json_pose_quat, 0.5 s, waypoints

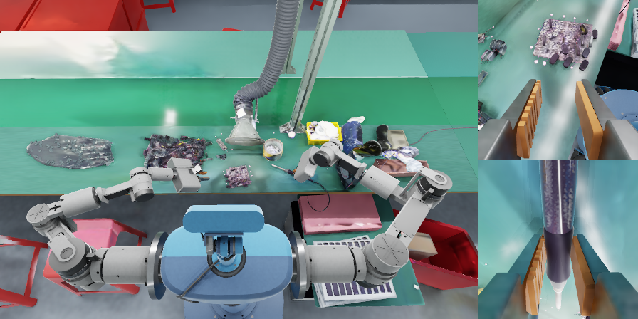R 445 -279 24, 13 31 -94, -91 41 1, 15. L 388 111 108, 31 -67 -67, -91 -41 -1, 21. Camera -132 -26 1128, 51 0 -86, 0 -100 0
{"right": {"position": [0.445, -0.279, 0.024], "rotation": [0.142, -0.536, 0.827, 0.095], "gripper": 0.015}, "left": {"position": [0.388, 0.111, 0.108], "rotation": [0.217, 0.768, -0.495, 0.342], "gripper": 0.021}}

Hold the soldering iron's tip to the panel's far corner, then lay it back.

{"right": {"position": [0.433, -0.185, 0.036], "rotation": [0.075, -0.543, 0.835, 0.050], "gripper": 0.000}, "left": {"gripper": 0.022}}
